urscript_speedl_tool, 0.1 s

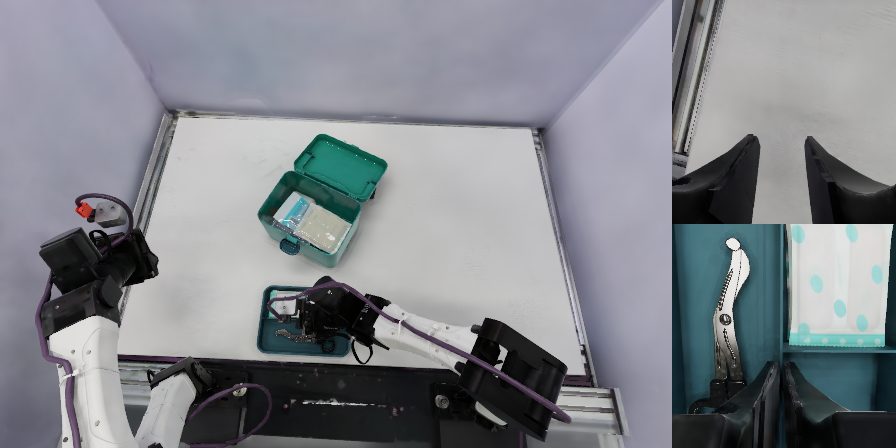R -58 839 110, -66 75 3, 5 0 100, 2. L -403 691 215, -17 72 67, 97 0 23, 34. Camera 866, 0 92 39, 100 0 0

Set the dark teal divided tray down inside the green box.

speedl(in_tool([0.068, 0.006, -0.105, 0.03, -0.17, 0.06]), a=5) # right
rq_move(255) # right
speedl(in_tool([0.000, 0.000, 0.000, 0.00, 0.00, 0.00]), a=5) # left
rq_move(162) # left
